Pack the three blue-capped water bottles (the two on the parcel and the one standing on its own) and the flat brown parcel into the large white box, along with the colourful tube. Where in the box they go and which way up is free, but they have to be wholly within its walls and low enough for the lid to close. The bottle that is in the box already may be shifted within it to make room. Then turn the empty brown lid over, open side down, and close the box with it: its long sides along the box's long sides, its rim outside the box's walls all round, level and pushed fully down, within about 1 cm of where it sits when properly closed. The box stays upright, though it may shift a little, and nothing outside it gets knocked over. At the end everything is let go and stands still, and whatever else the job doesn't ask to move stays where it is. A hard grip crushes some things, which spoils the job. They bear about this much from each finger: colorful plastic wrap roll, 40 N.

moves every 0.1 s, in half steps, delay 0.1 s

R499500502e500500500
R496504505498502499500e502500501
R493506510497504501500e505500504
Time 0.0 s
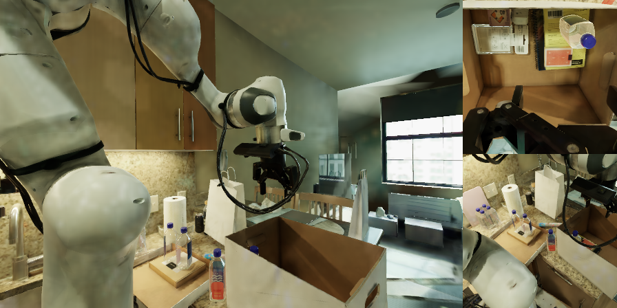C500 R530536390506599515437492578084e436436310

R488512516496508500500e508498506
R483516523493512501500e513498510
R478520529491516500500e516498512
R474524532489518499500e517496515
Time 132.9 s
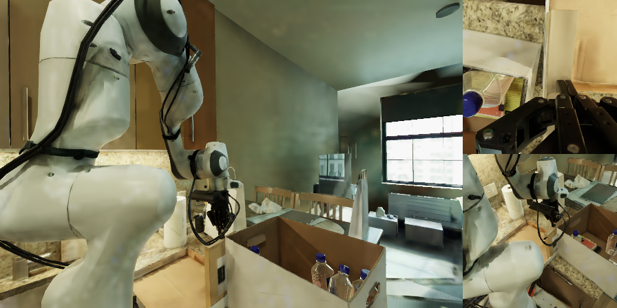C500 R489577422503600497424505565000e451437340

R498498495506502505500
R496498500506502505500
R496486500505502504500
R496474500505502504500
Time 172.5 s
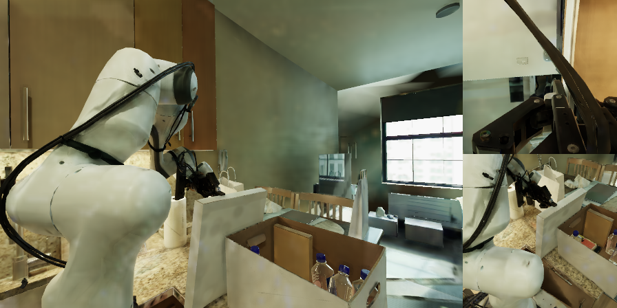C500 R490536410562520424488598515006e449451370

R503500495
hold
hold
hold
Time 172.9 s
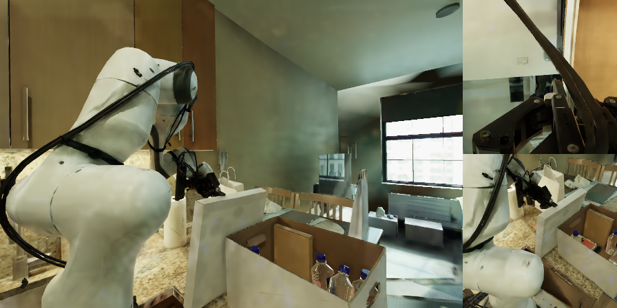C500 R491536409562520424488598515006e449451370

R498498499500500500518
R498498499500502500518
R498498499500502500517
R497496503500500500507
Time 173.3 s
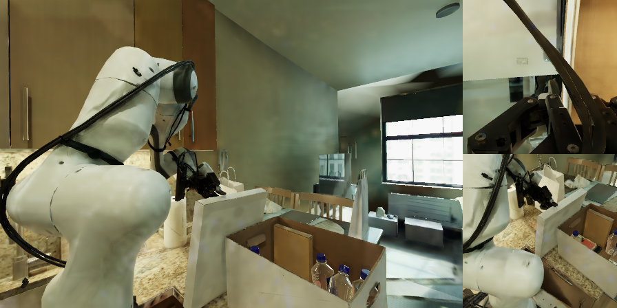C500 R491536408562520424487598515024e449451370

R495496506
R492496507
R492496507
R495496506
R495498506
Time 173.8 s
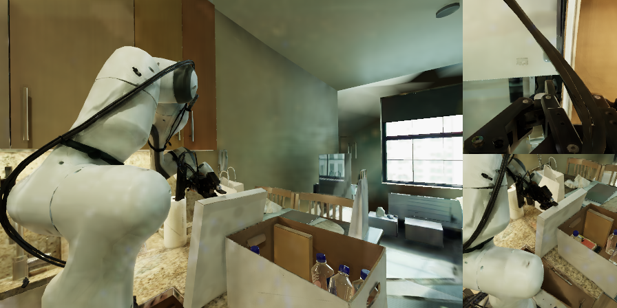C500 R491536408562520424487598515024e449450369

R497498505
R498498504
R486494520
R473490534
R463488547
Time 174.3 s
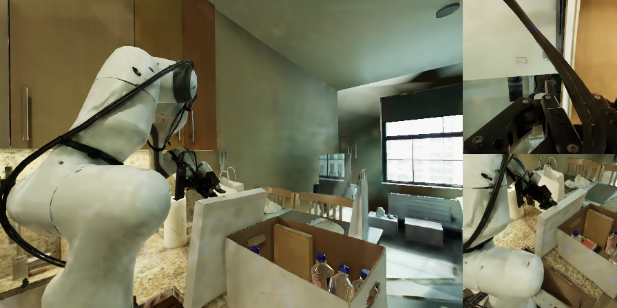C500 R490535410563521425487598517024e449451370

R458486553
R470486550505502504500
R483484545512500508500
R508478535523498513500
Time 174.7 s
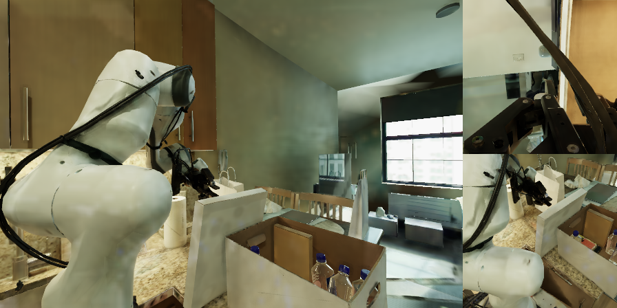C500 R484533417563525427486597521024e447451370

R525472527534496518500
R537468519542494524540
R546462510546492525540
R548462500546490524540
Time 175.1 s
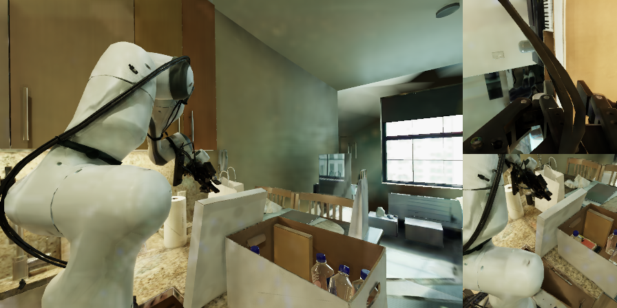C500 R487529423561544434477589539036e447447363

R548466496546488524536
R545470492545488523526
R546472491545488523517
R542478486545488521508
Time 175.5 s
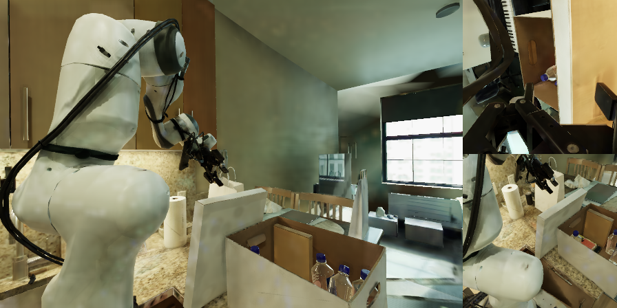C500 R493522427557566451466573559072e445439348

R539486483545486521500
R529496471545486521500
R520506461545486521500
R513514453544488520500
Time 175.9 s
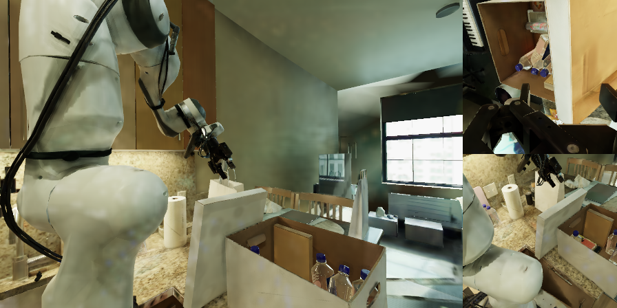C500 R498519428551582473455552573072e441436331

R509520447544488520500
R507522446546486519500
R507524446546486519500
R505524445546486519500
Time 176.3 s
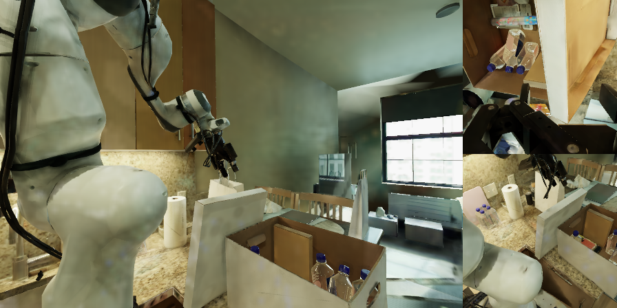C500 R499520424542591497448527581072e437436314

R501524445546486519500
R497524450544488518500
R495522454541488517500
R489520462533488515500
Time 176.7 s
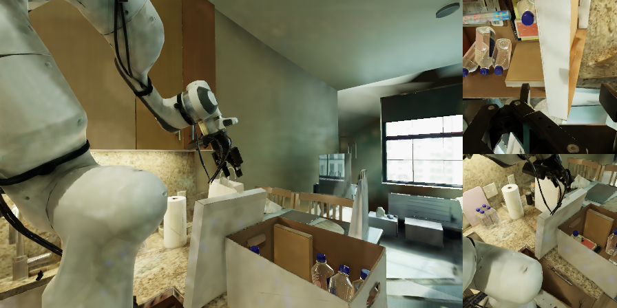C500 R501522419533592521443502582072e434439299

R486520467529488513500
R487520472529488513500
R489520475527488513500
R489520475524490511500
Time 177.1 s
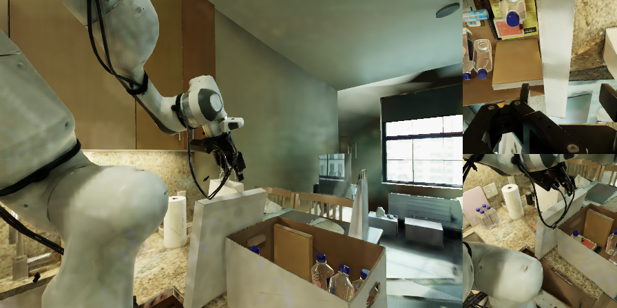C500 R501522416526590536441485580072e433443288

R488518479520490509500
R487516485513492506500
R487514490507492503500
R488512492502494501500
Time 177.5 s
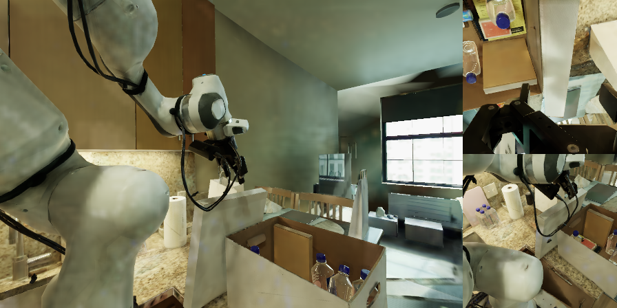C500 R501523414522587544441476577072e434446282

R491512496500494500500
R493512497500494500500
R493512497
R495510496
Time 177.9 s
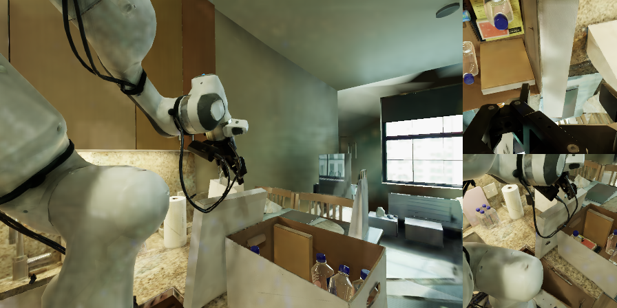C500 R500524414521587545440475576072e434446281

R497506497
hold
hold
hold
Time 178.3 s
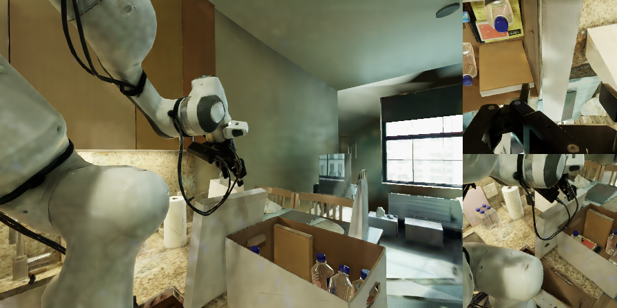C500 R500525413521587545439475575072e434447281

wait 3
R507520510502498501500
R514538517502496501500
R514540517
R515546520499496502500
